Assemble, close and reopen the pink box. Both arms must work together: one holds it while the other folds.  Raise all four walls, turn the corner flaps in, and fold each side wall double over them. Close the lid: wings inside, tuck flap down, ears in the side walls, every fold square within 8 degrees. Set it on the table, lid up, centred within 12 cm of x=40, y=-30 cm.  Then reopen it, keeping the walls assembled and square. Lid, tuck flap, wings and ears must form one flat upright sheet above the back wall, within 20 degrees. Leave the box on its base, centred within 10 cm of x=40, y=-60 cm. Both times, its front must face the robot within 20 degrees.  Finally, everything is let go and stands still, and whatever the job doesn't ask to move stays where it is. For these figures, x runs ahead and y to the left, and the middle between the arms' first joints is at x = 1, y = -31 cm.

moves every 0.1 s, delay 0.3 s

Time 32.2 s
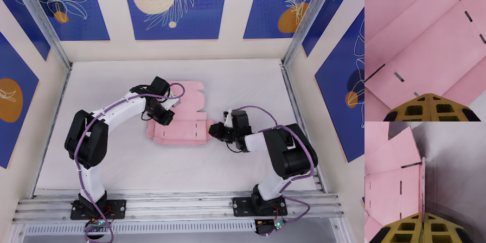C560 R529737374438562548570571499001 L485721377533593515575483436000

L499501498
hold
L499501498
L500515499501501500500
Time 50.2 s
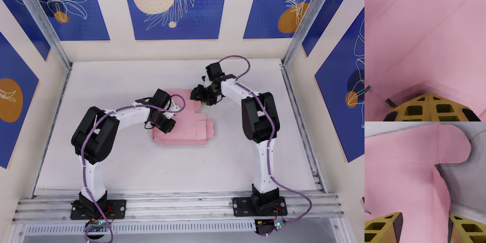C560 R515732412452584525587550498043 L486738378536592519573485434000

R500509503500500499490 L496509495498500502500
R501511503500500499490 L496509495498500502500
R503513503500500499490 L496509495498500502500
R503516503501500499490 L496509495498500502500
R504518502501499499490 L496509495498500502500
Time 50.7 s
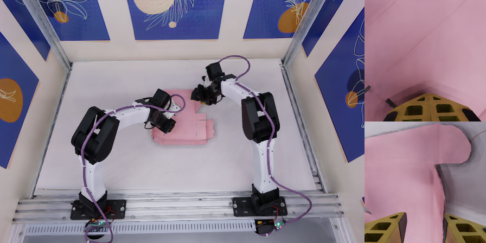C560 R515732412452584525587550498033 L486738378536592519573485434000

R504518502501499499490 L496509495498500502500
R504519500500499499490 L496509495498500502500
R504520498499500498492 L496509495498500502500
R504520497499500498495 L496509495498500502500
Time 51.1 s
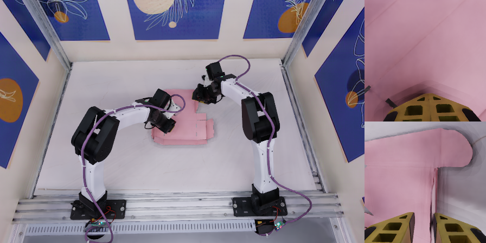C560 R515732413452584526586550499018 L486738378536592519573485434000

R504521497 L496509495498500502500
R504521496 L496509495498500502500
R504518497 L496509495498500502500
R503516497 L496509495498500502500
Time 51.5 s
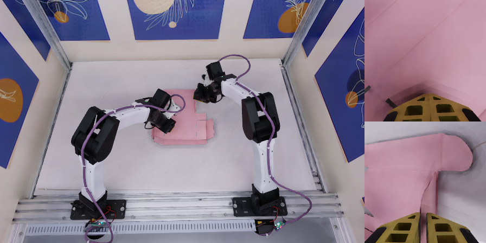C560 R515732414451583528586551499006 L486738378536592519573485434000

R503513497 L496509495498500502500
R502508498 L496509495498500502500
L496509495498500502500
R500495502 L496509495498500502500
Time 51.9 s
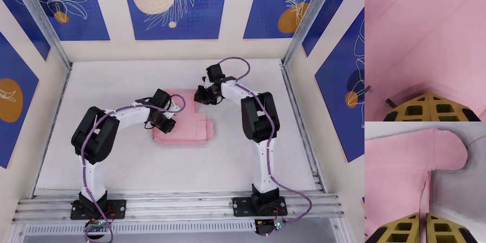C560 R516736413452584527587550499005 L486738378536592519573485434000

R500495502 L496509495498500502500
R499495502 L496509495498500502500
R499496501 L496509495498500502500
R499495501 L496509495498500502500
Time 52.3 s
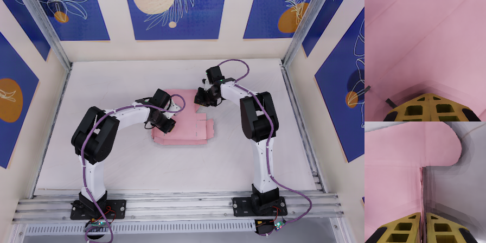C560 R516738412453585526587549498005 L486738378536592519573485434000

R499496501 L496509495498500502500
R499496501 L496509495498500502500
R499496501 L496509495498500502500
R499496501 L496509495498500502500
R499496501500500501495 L496509495498500502500
R500496501500500501495 L496509495498500502500
R501497501 L496509495497500502500
R501497501 L496509495497500502500
R501497501 L496509495497500502500
R501493501499500495507 L496509495497500502500
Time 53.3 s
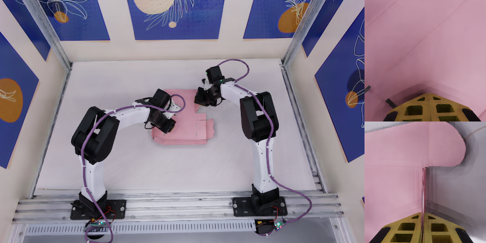C560 R516737412452584526587550499001 L486738378536592519573485434000

R500489500498500490500 L496509495497500502500
R499487498498500487500 L496509494497500502500
R500491496497500484500 L494510492496500503500
R500496493496501483500 L494510491496500503500
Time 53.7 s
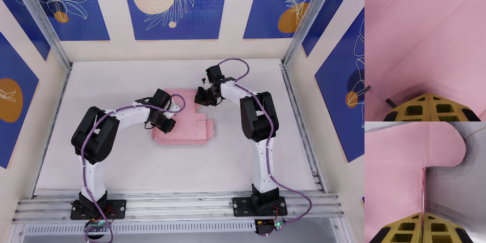C560 R516736413454585525588548499001 L487738379536591519573485434000

R500498493496501483500 L494510491496500503500
R501499492496502483500 L494510491496500503500
R501499491496502483500 L494510491496500503500
R501499489496502483500 L494510491495500503500
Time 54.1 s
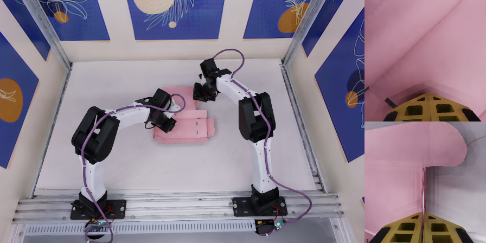C560 R515730412466591524594535500001 L487738379537591520573485433000

R501500487495502482500 L493510491495500503500
R502501486495502483500 L493510491495500503500
R502503486495502485500 L494510491496500503500
R503504486495502487500 L494510491496500503500
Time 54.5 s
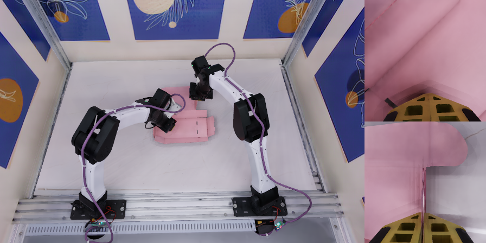C560 R515727410481596522598520500001 L487738379537591521573485433000

R503505485495502487500 L494510491496500503500
R503506485495502487500 L493511490495500503500
R502506484495502487500 L493511490495500503500
R502506486496502490500 L493511490495500503500
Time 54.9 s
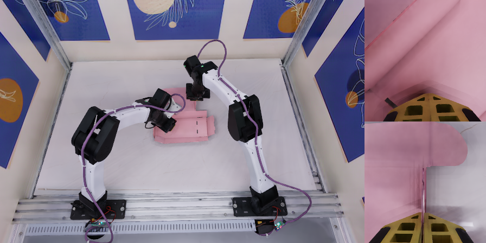C560 R514726408493598521600507501001 L487738379537591521573486433000

R502507488496502493500 L493511490495500503500
R502507489496502495500 L493511490495500503500
R502507490496502496500 L493511490495500503500
R502507490496502496500 L493511490495500503500
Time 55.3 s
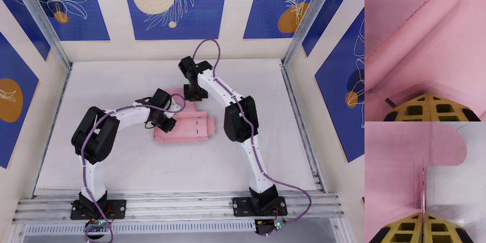C560 R514726407502598521600498501001 L487738379537591521573486433000

R502507490496502496500 L493511490495500503500
R502507491496502497500 L493511490495500503500
R502507493497502498500 L493511490495500503500
R501506495497501499500 L493511491495500503500
